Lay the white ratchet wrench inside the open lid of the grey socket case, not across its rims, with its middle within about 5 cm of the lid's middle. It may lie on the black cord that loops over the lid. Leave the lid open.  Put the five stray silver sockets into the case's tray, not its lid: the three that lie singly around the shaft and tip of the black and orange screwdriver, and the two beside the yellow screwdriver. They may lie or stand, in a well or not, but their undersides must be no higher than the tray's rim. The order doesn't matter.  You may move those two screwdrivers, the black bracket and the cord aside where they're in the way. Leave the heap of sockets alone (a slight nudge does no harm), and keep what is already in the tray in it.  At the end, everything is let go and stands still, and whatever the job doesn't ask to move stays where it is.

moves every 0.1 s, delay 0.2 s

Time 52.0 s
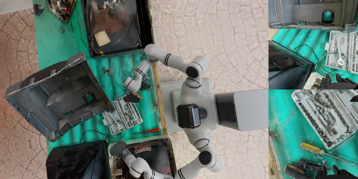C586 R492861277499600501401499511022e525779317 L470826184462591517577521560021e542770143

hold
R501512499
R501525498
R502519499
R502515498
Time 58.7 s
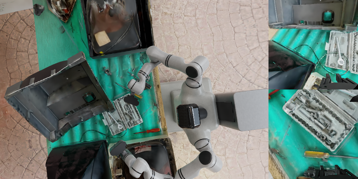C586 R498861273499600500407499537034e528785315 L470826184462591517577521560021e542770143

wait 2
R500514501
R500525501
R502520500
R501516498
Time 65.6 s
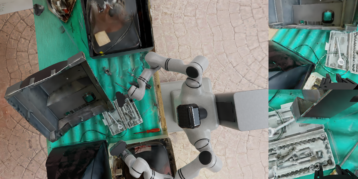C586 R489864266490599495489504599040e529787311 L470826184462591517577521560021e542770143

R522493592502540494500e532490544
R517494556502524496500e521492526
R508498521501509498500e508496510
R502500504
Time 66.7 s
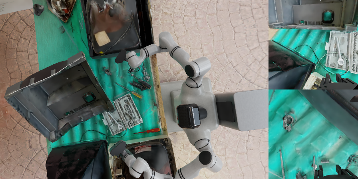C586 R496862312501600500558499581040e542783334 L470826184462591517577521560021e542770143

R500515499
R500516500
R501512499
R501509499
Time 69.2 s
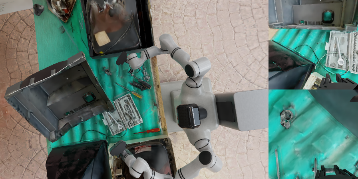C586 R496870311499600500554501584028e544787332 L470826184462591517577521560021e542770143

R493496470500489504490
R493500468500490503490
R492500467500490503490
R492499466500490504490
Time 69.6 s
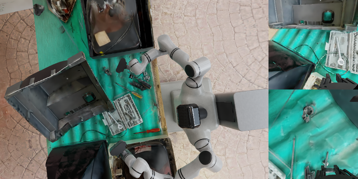C586 R494866300494600500539503592028e542786331 L470826184462591517577521560021e542770143

R492499466499490504490
R492499466499490504490
R492499466500490504490
R493499465500490503490
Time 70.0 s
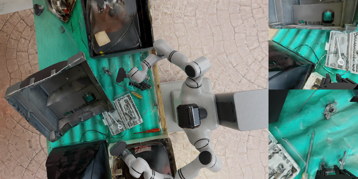C586 R491866287489599498525505597028e538788325 L470826184462591517577521560021e542770143

R493499466500490503490
R492499467500490504490
R493500466499490504490
R493500466499490503490
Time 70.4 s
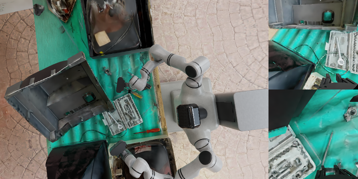C586 R488865274485599497511505599028e533789317 L470826184462591517577521560021e542770143

R493499466500490503490
R493498466500490504490
R493499465500490504490
R493499466500490503490
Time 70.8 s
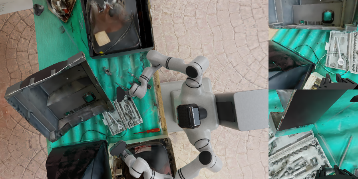C586 R485866261481598494497506600028e529789310 L470826184462591517577521560021e542770143

R494499465499490503490
R494499466499490503490
R494500466500490504490
R495507473500492503490
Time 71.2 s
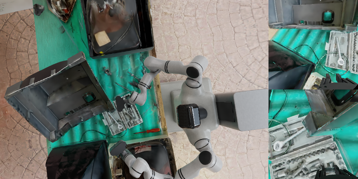C586 R482866248478597491483505598028e526788301 L470826184462591517577521560021e542770143

R497514480500494502490
R498510490
R501503494499499500514
R500500498500499500509e497496502
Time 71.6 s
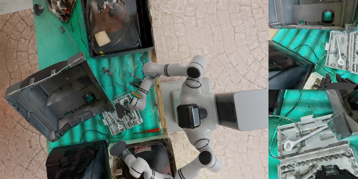C586 R480869239476596489473504596028e525788295 L470826184462591517577521560021e542770143

R500500500500500500507e497496502
R498499500
hold
hold
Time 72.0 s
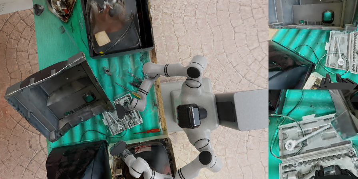C586 R481870238476596489473505596036e525787294 L470826184462591517577521560021e542770143

R501483499
R501466499
R497475500
R498493502
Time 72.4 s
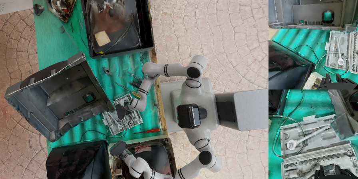C586 R481865237476596488473505596036e524786295 L470826184462591517577521560021e542770143

hold
hold
hold
R499501509499505498500e500500506
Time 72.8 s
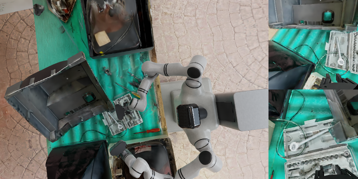C586 R481861238475596488473505596036e523784296 L470826184462591517577521560021e542770143

R498503534498517495500e503501519
R500505565498533490500e507502536
R505506590498544486500e512502547
R514505601499549486500e519501554
R523502603501550487500e524498554
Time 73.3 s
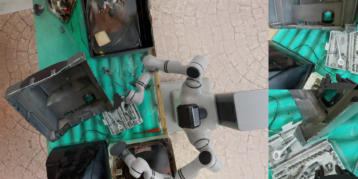C586 R481862255483598492508510599036e525784305 L470826184462591517577521560021e542770143

R528499592501544488500e526496548
R527497573502535491500e524495538
R520497544502522495500e516496523
R508498517500507498500e507498510
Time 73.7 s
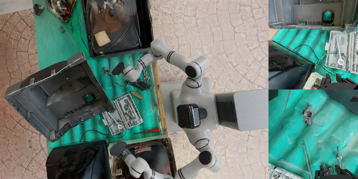C586 R490862293498600499570502571036e533784325 L470826184462591517577521560021e542770143

R501500503
hold
hold
hold
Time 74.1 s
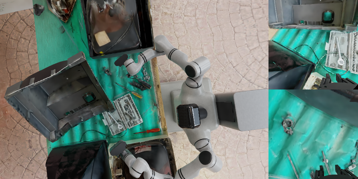C586 R494862301501600500578500562036e537783329 L470826184462591517577521560021e542770143

R500513500500502500500
R501524500
R503520500500502500500
R501515499
R501516500
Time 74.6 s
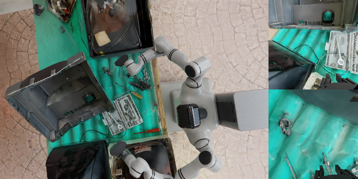C586 R494867301501600500580500561036e538785329 L470826184462591517577521560021e542770143

R502512500
R501510500
R500510500
R501510500
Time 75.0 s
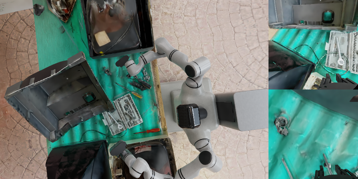C586 R494872301500600499580500560036e539787327 L470826184462591517577521560021e542770143

R501506500
R501505501
R500507501
R501508501
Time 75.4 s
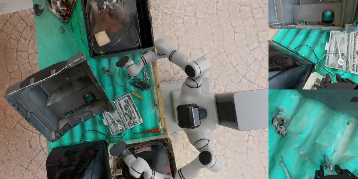C586 R494875301500600499580500560036e539788327 L470826184462591517577521560021e542770143

R501508500
R501505500501500500464
R501502500501500500464
R500501500500500500478
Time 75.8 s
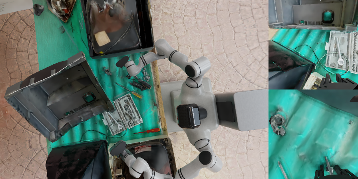C586 R494878301500600500580500560030e540789326 L470826184462591517577521560021e542770143

R500500500500500500482
R500500500500500500482
R500500500500500500482
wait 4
R496500503
R491499507
R482499513
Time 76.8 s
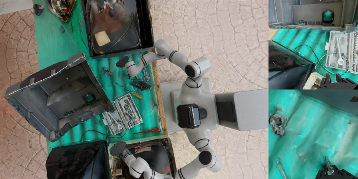C586 R494878301500600500580500560020e540789326 L470826184462591517577521560021e542770143

R500500500
R500500500500500500490
R502502502
R502499499
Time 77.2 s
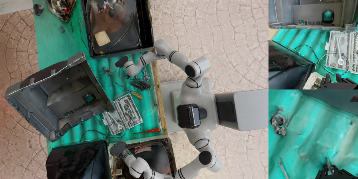C586 R493878301501600499580500560020e539789325 L470826184462591517577521560021e542770143

R502499500
hold
hold
R501497501501500501490
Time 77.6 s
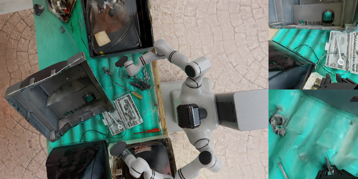C586 R493878301502600499580500560020e539788325 L470826184462591517577521560021e542770143

R501494502502501501490
R496496506
R491498509
R483498511
R479499513
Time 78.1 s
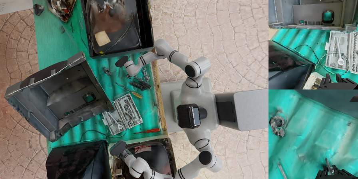C586 R493877303501600500580499560020e538788326 L470826184462591517577521560021e542770143

R476498514
R476498513
R485483506499496502490
R494469499500493503490
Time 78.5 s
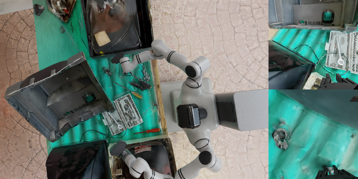C586 R485877309502600501580498560020e534785324 L470826184462591517577521560021e542770143

R500472492501487503490
R503480486501483503490
R505490477501484503490
R506497473501486503490
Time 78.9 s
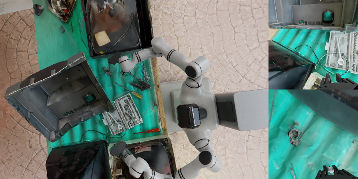C586 R482868307498600501572501569020e533781327 L470826184462591517577521560021e542770143

R506500469501485503490
R506501468501486503490
R505500467500486503490
R505500467500486503490
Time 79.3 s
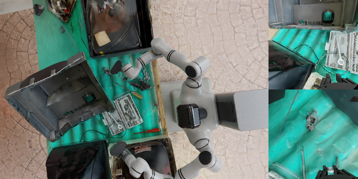C586 R485865296493600501554503584019e533783326 L470826184462591517577521560021e542770143

R504500467501486503490
R504499466501485503490
R505499466501485503490
R505499467501486503490
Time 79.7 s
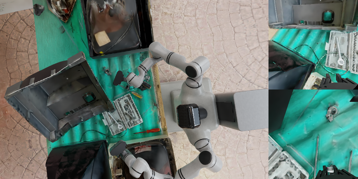C586 R487866281488599500534504594019e532785321 L470826184462591517577521560021e542770143

R505499466500485503490
R504499466500485503490
R504500466500486503490
R504499465500486503490
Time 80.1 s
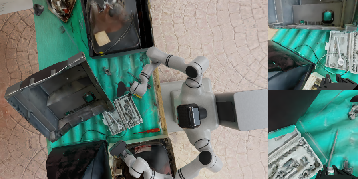C586 R489865269485599499515504599019e529786315 L470826184462591517577521560021e542770143

R505499465501485503490
R505499465501485503490
R505499465500486503490
R505499466500486504490
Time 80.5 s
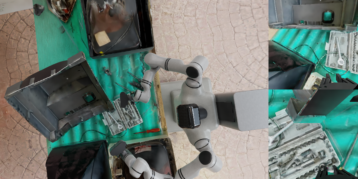C586 R491866254481598496492503600019e526786307 L470826184462591517577521560021e542770143

R505500466501485504490
R505500466501485503490
R505500465500486503490
R505501466500486503490
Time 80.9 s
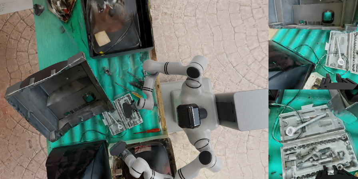C586 R493866241477597493471501596019e525786298 L470826184462591517577521560021e542770143

R504509475500489502490
R502517483500493501490e499498488
R501512493500497501514e498497494
R501502496500499501508
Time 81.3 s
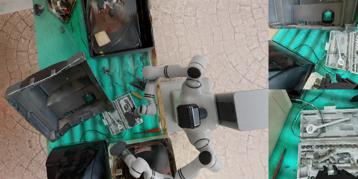C586 R495869229476596489455499589019e524786291 L470826184462591517577521560021e542770143

R500499499500500500505
hold
hold
hold
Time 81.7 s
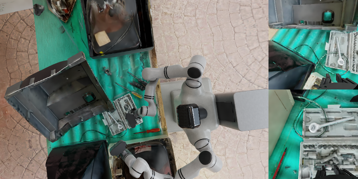C586 R495870228475596489454499589027e524785289 L470826184462591517577521560021e542770143

R502482502
R506465503
R514463509
R522468515
R526472517
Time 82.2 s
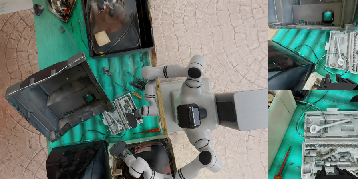C586 R498861228476596488454499589027e522783291 L470826184462591517577521560021e542770143

R526472517
R514484511
R502497504
hold
